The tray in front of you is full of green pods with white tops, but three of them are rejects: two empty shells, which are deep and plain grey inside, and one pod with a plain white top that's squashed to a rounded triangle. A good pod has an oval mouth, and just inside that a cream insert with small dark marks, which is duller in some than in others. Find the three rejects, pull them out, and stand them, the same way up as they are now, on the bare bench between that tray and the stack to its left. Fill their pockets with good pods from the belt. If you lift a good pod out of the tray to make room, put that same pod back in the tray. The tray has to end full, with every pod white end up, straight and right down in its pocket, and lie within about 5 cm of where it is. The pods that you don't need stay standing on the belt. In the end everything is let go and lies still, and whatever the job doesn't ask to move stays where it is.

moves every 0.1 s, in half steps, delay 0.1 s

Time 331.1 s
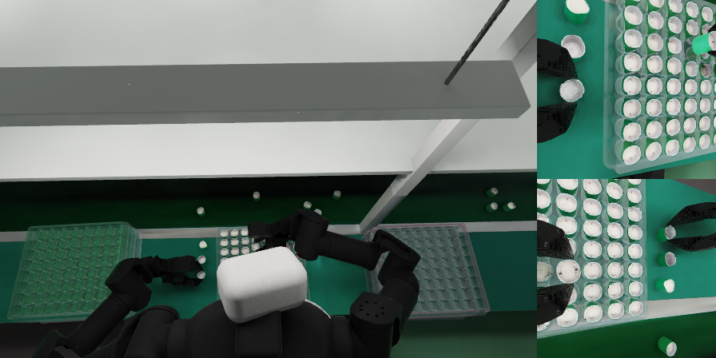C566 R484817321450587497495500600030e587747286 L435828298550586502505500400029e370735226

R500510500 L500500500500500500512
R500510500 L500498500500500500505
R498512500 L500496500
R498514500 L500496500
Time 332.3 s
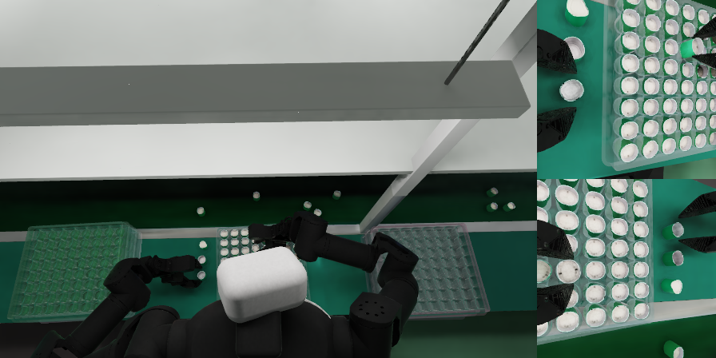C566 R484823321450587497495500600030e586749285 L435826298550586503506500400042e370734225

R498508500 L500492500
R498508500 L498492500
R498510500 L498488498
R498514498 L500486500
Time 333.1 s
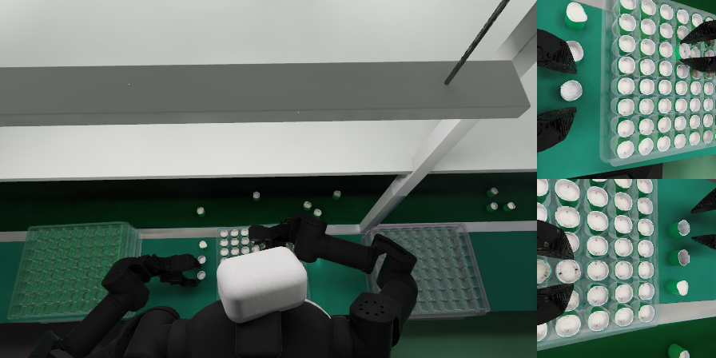C566 R484827321450587497495500600030e586750284 L435822298550586503506500400042e369733224

R498510500 L498490500
R500506500 L498494500
R500504498
hold
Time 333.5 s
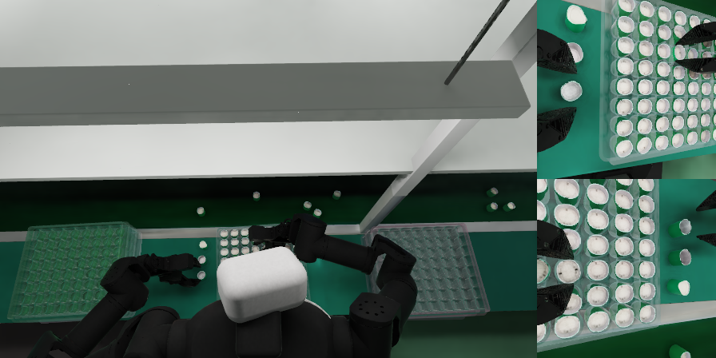C566 R484828321450587498495500600030e585750284 L435820299550586503506500400042e369733224

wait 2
R500502498498500500514 L500496500500500500518
R500502498498500500505 L500492500500500500518
R502492498 L500488500500500500514
R500482500 L500486500500500500505
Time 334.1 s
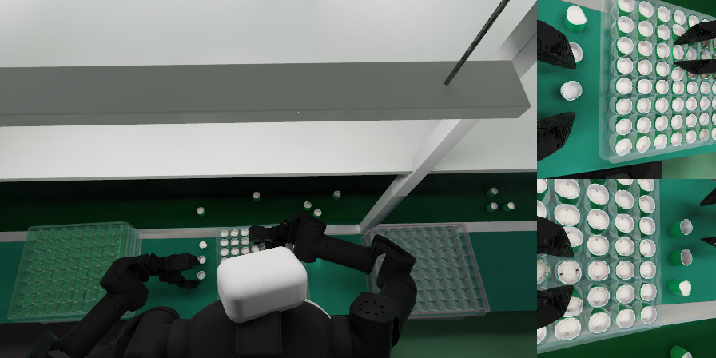C566 R484829321450587497495501600035e585750284 L435819298550586503506500400057e369732224

R500458502 L500482500
R502440506 L500482500
R521432509502500502525 L500480500
R540436506502500502525 L500480500
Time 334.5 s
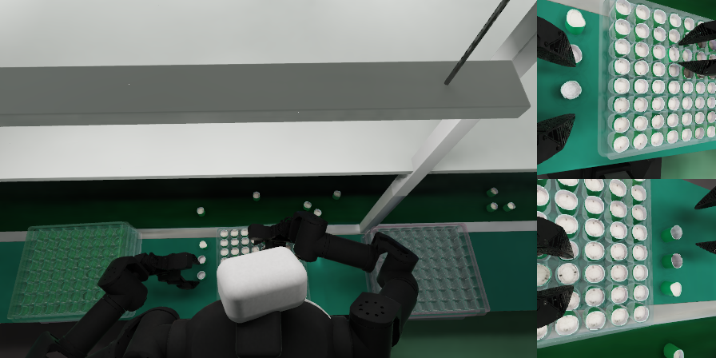C566 R485821320450587496495502600037e587748285 L435816298550587502505500400060e368731223

R537460508502500500520 L502486502
R542474506502500500508 L502490502
R560478501 L500488500
R568480504 L500488500
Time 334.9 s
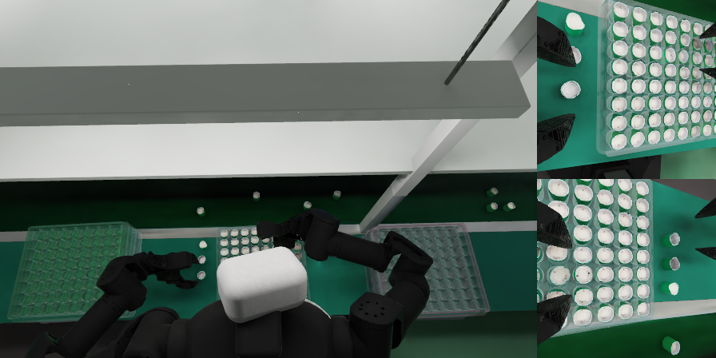C566 R493814320450586496494501600059e594743283 L435813298550587502505500400060e368731223

R564484500 L500490500
R560488499 L502490500
R556490501 L502490502
R544490501 L502492502
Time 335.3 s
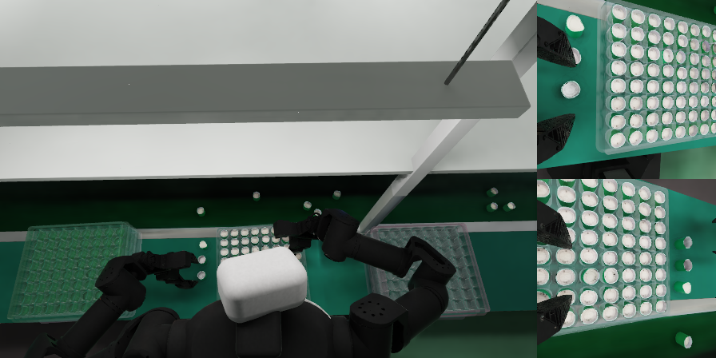C566 R505811320450587497495501600059e604737278 L435811298550587502505500400060e368730222

R524494503
R520494501 L500496500
R520494499
R524494501 L500496500
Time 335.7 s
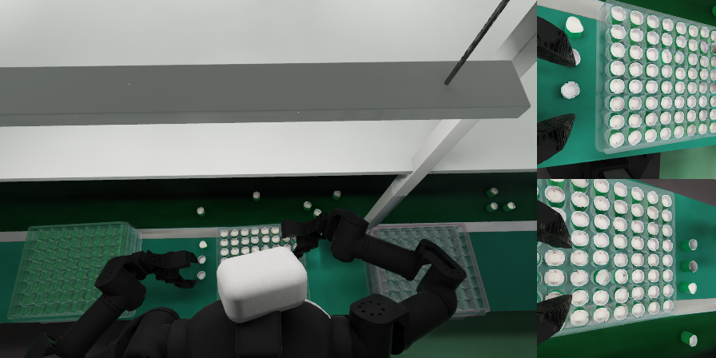C566 R511810320450587497495501600059e608734274 L435810298550587502505500400060e368730222

R518494501
R516494501 L500496500
R514494501
R514494501 L502498500
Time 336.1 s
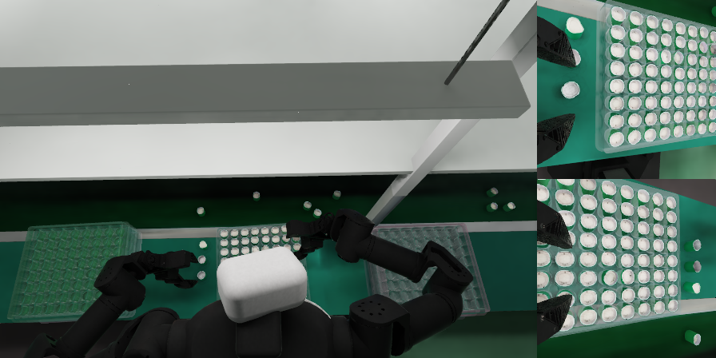C566 R514810319450587497495501600059e610731272 L435810298550587502505500400060e368730222

R512494501 L502498500
R512496501
R506496502
R502496502
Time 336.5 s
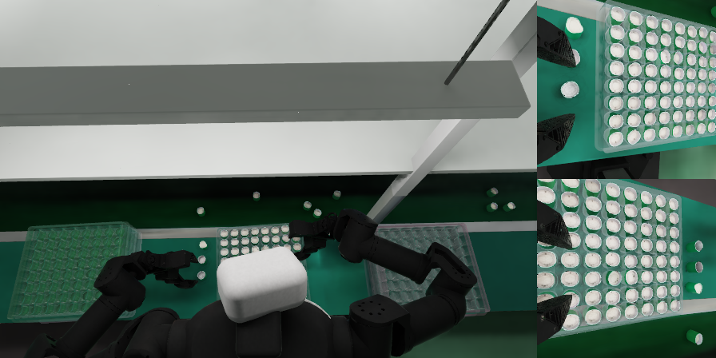C566 R516810319450587497495501600059e611730271 L435809298550587502505500400060e368730222

R500496502
R500496502
R500496504
hold
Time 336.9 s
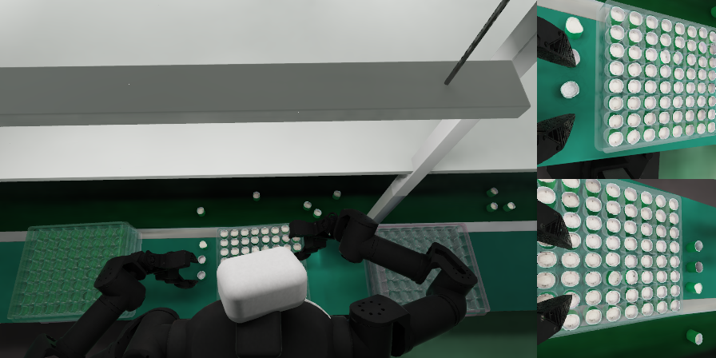C566 R516809319450587497495501600059e611730271 L435809298550587502506500400060e368730222

hold
hold
hold
hold
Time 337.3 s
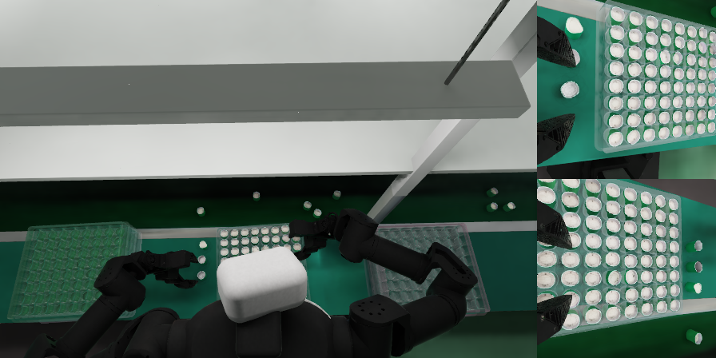C566 R516809319450586497495501600059e611730271 L435809298550587502506500400060e368730222

hold
hold
hold
hold
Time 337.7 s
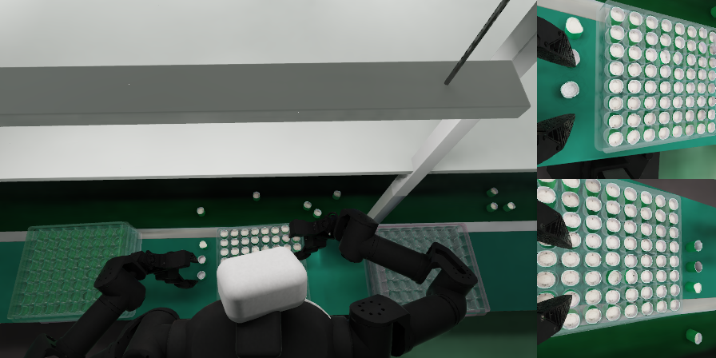C566 R516809319450586497495501600059e611730271 L435809298550587502506500400060e368730222

done
